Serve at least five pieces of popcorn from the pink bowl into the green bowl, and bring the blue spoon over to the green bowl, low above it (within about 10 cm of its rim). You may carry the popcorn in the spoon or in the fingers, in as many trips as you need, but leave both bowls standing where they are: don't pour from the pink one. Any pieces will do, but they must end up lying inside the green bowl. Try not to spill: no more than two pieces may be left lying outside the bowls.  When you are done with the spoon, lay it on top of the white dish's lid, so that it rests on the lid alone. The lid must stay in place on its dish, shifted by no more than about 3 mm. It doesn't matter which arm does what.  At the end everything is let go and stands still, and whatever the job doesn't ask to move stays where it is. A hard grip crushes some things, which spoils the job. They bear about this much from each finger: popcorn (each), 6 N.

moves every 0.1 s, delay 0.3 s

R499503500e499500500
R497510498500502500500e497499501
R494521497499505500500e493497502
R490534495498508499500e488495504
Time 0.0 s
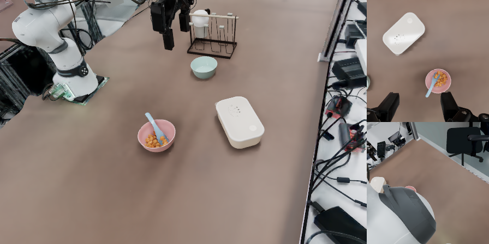C548 R490588400497600499455498411064e391523466

R485547494497511498500e483493506
R477557496497513497500e477491509
R469564501496515497500e471489512
R461569506496516497500e466488515
R453572512496517496500e462487517
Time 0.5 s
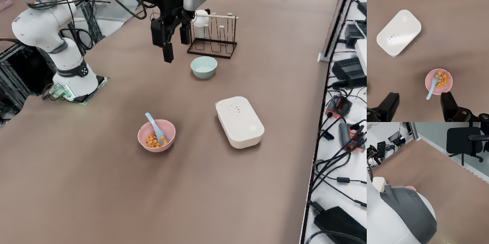C548 R488599399496600499448498414064e390523466

R447573519496517496500e460487519
R443571525496517495500e459488520
R441567530496516495500e459489521
R441561534496515495500e460490521
R443554535496514495500e462492520
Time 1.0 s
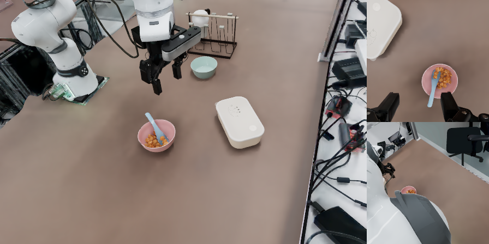C548 R476627400497600498432497427064e384521468

R447545535497512495500e464493519
R454536531497510495500e468495518
R462525525497508495500e472496516
R473514516497506495500e477497513
R484504508497504496500e482498510
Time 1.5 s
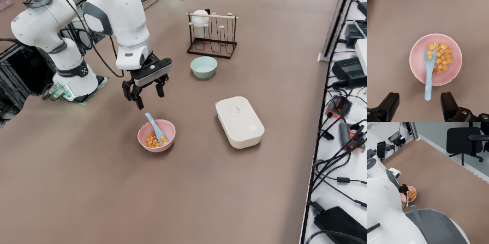C548 R456653413500600497419498441064e375518473

R492498503497503497500
R496495499497502498500
R498495498498501498500
R498496498498501498500
R498496498
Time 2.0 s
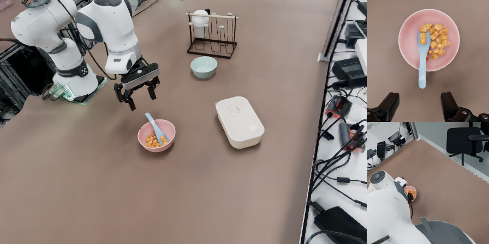C548 R449658418502600496417500445064e371517475

R497497498
R497497499
R498498500
hold
hold
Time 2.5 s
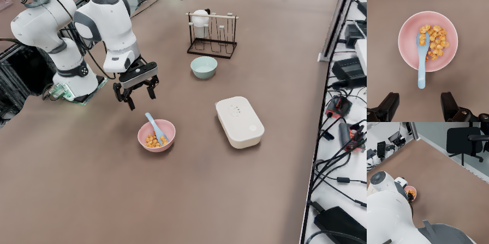C548 R449657417503600495416500445064e369517476

hold
hold
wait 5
R502512498500500500476
R503522497500500500476
R503521498500500501478
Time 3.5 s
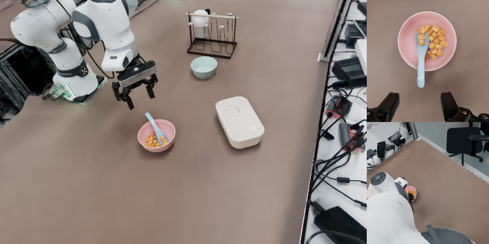C548 R449656417504600494416500446064e368517476

R503525498500500501485
R503524497500501501492
R504523497
R503517498
R503515498
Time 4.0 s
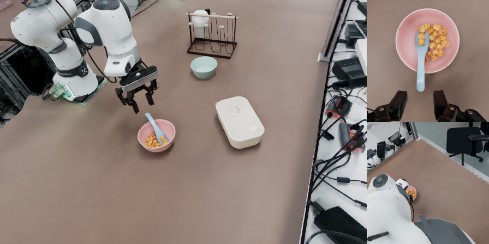C548 R449662417504600494416500446041e372518474

R503513497
R504512497
R504512497
R504513497
R504513497
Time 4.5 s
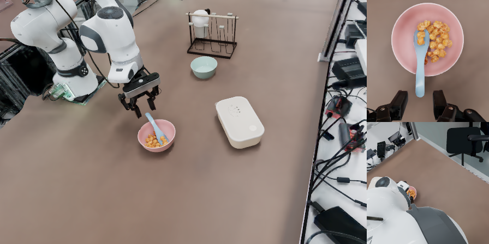C548 R449667417504600494416500446040e377519471

R504511497
R504508497
R504505497
R504502497
R504501497
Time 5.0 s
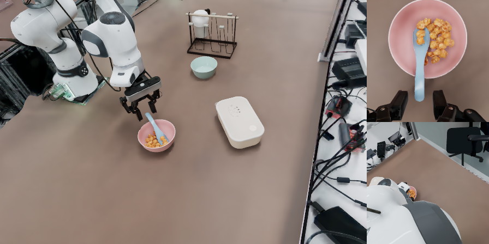C548 R449671417504600494416500446040e381520469

R504501497
R502502498
R501502499
hold
hold
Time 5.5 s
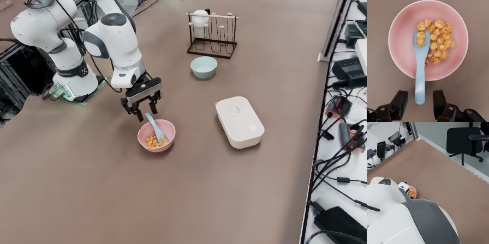C548 R450672416504600493416500446040e382520468

hold
hold
hold
hold
hold
hold
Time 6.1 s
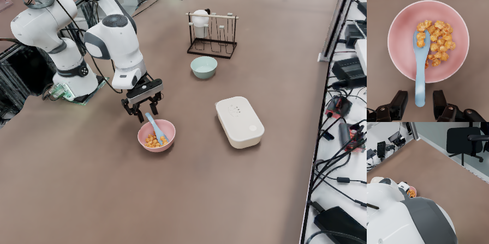C548 R451672416503600494416499446040e383520468

hold
R499499501501500500460
R499499501501500500460
R499499501500499500462
R499499501500499500469
R499499501500499500476
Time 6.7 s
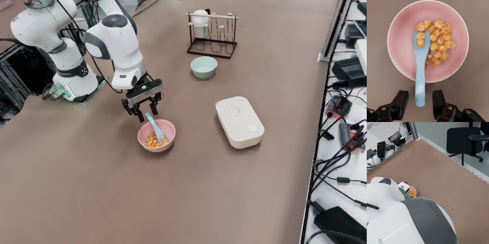C548 R451672416504600494415500447031e383520468

R499499501500499500482
R499499501500499500483
R499499501500499500483
R499499501500500500483
hold
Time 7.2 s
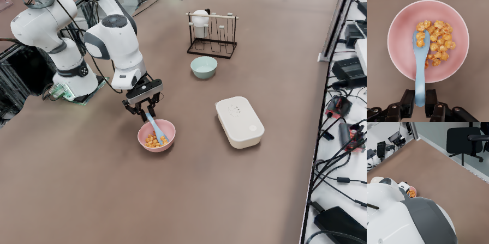C548 R451672416504600494415500447017e383520468

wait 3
R501496496502500501490
R503493491505500503490
R503494488502500501490
R505495485498500499490
R502499487494500497490
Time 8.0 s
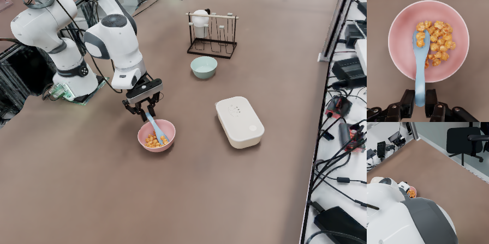C548 R451672416503600495416500446017e382520468

R501500489492500496490
R501500489490500495490
R500499492490501494490
R503496496491505494490
R506494500491508494490
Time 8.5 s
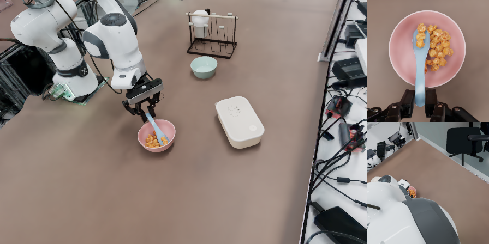C548 R452670413505600492416500446017e382520468

R509489506492512494490
R510486511493515494490
R509480516493516494490
R509476520493516495490
R505470523493517496490
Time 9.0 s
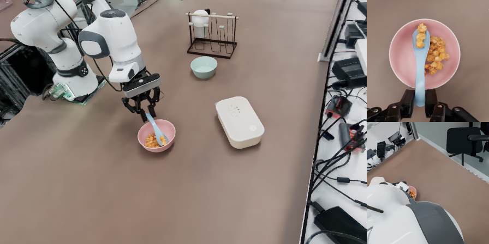C548 R452668412508598481412498452017e379519469

R502466523493517498490
R500473516495513498490
R498483509496508499490
R497493503498504500490
R496499501
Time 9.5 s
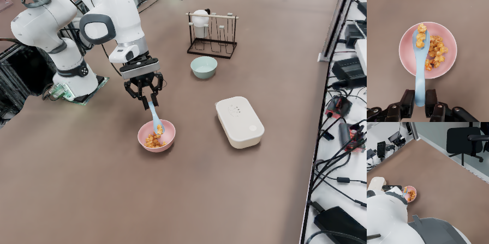C548 R456658420508596472404499472017e372518476

R498501500
hold
hold
hold
hold
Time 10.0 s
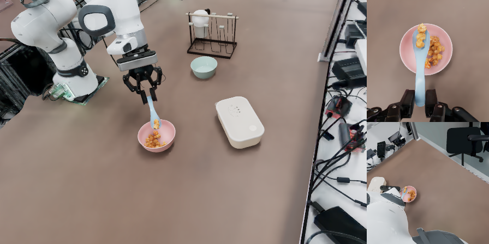C548 R455656420507595470403500475017e368517478

hold
hold
hold
hold
hold
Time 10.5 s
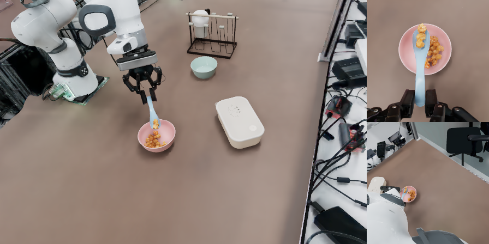C548 R455656421507595470403499475017e368517478

R508501508499497500490e503500499
R527503533499488500490e509501500
R551507572498475500490e518501501
R568511615498463499490e527502504
R555511594499471499490e525502502
R552514615500466498490e530503505
R544516633501461498490e532504508
R533513604502470498490e527504506
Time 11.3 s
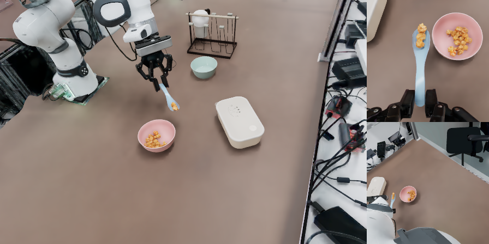C548 R469657447515594469415497448017e371517480

R522515617503469499490e527505510
R513514609503470499490e525505511
R508512593504474499490e522505510
R505510560504484499490e517504506
R506506528504492499490
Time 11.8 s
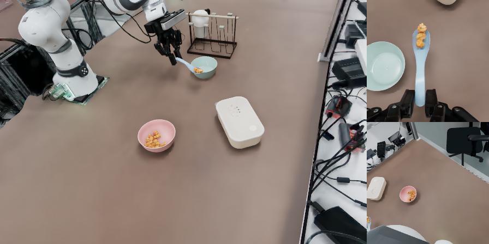C548 R478661486526593476440496420017e378518484

R508504509503497499490
R508503505503498499490
R507503504504499499490
R506503504504499499490
R505503502503499499490
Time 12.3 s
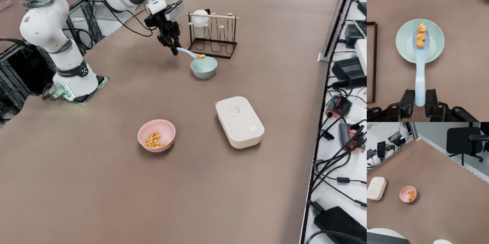C548 R478663504530594481455496411017e381519486

R504502500
R503501500
hold
hold
hold
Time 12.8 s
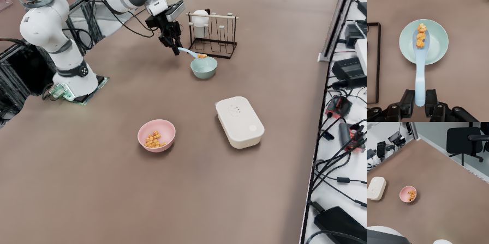C548 R480664505531594484455499410017e382519486

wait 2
R501496501503503507490
R502493502507505514490
R505491502510507520490
R505490504511507523490
R505491508512506525490
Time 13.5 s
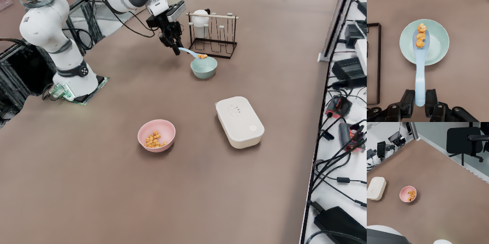C548 R481663505528595487453501412017e384519486

R506493510514506525490
R507494509515506525490
R509494508516506525490
R510494507517506524490
R512492508518506524490
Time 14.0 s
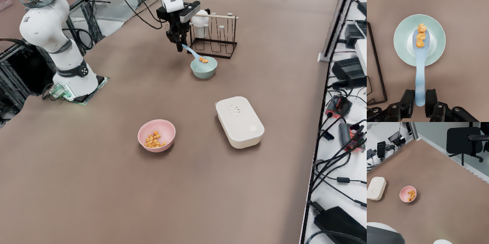C548 R484658504504600498444500417017e387520485

R513491509519507524490
R514490509520507524490
R515488509522507523490
R516486508522506522490
R517484507523506521490
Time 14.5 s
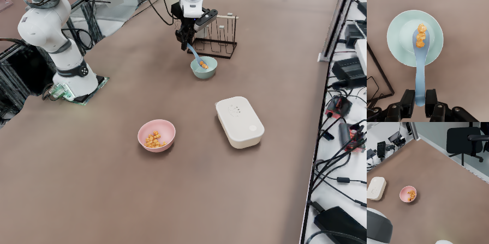C548 R490655501477595519434498425017e402527480

R518483507524506521490
R518482506524506520490
R519482505525506520490
R519482503525507519490
R520482502526507518490
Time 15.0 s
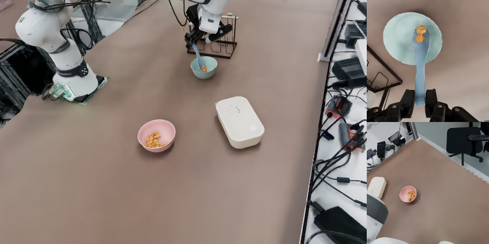C548 R495652498460582540427498432017e417537472

R520482499526507518490
R520481498526507518490
R516479503520507513490
R512477508514508509490
R503472520503508501490
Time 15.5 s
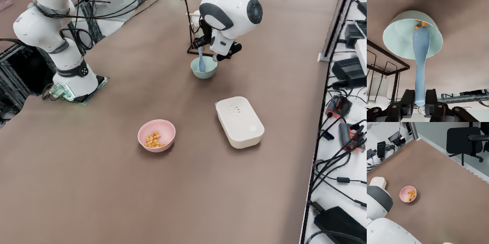C548 R501649492451556566419499441017e429554461

R495465529494507496490
R488465536486508492490
R482466538483508491490
R477472534486506493490
R473480530486506494490
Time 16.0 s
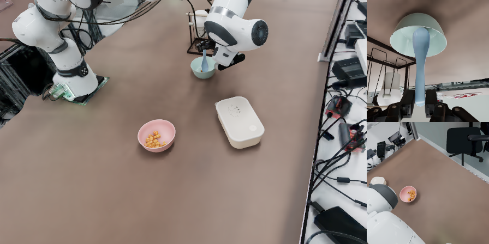C548 R506646491458555573413500450017e429557458

R473488524487507495490
R475493521487507495490
R477494517490505497490
R478494517489504497490
R480495517488505497490
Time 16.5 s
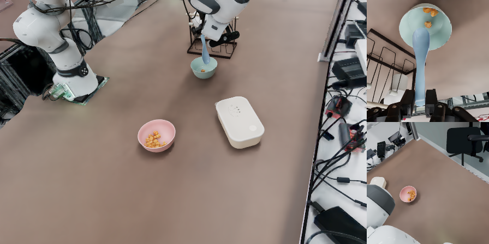C548 R504640498469570565410501457017e418540466

R482496518487505496490
R482495518489504496490
R483494515492503498490
R484494512496502499490
R486495509
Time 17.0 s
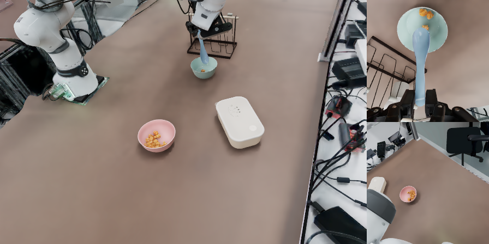C548 R502641501478581555407500463017e410531471

R487496509
R489496509
R491496510
R494496509
R497497506
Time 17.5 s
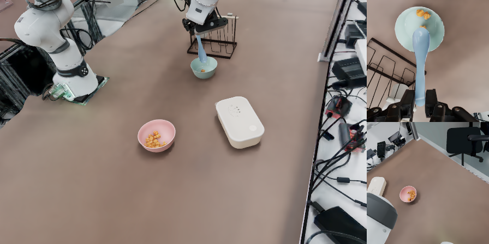C548 R500640502480583552407500464017e405529474

R500498503
R502499501
R502500500
R502501501
R502501501
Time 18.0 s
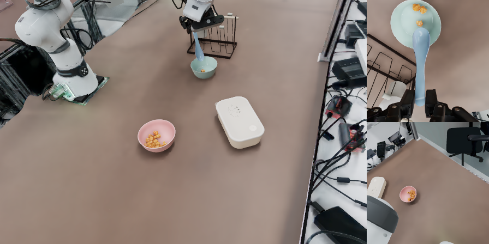C548 R497639504480583551407500464017e403527475

R502501501
hold
hold
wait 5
R502499501
R502499500
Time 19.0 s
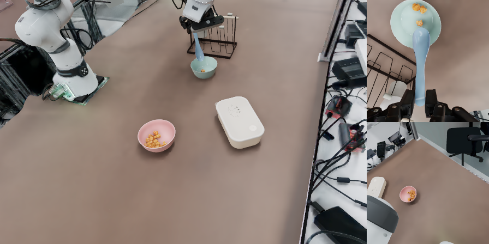C548 R497639504480583552406500465017e403527475

hold
hold
hold
hold
hold
